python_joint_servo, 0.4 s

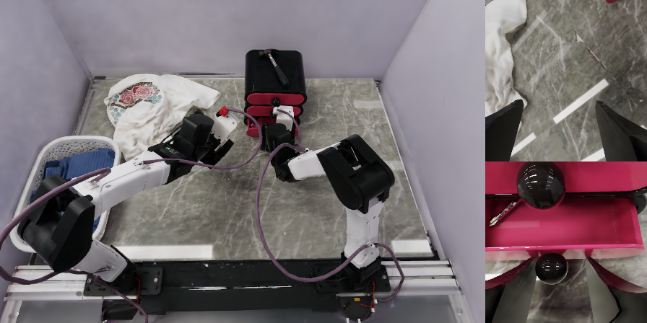R joints 30 117 53 37 31 12, 456 -129 33, 92 -5 -39, -5 -100 2, 56. L joints -38 88 57 -5 -15 20, 366 94 139, 77 -27 -58, -56 -72 -41, 82. Camera -124 9 860, 50 -3 -86, -2 -100 2
right.servo_j([0.523, 2.034, 0.926, 0.639, 0.536, 0.215])
right.gripper.move(0.056)
left.servo_j([-0.656, 1.544, 0.990, -0.082, -0.257, 0.347])
left.gripper.move(0.082)

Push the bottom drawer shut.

right.servo_j([0.475, 2.187, 1.079, 0.831, 0.469, 0.113])
left.gripper.move(0.083)
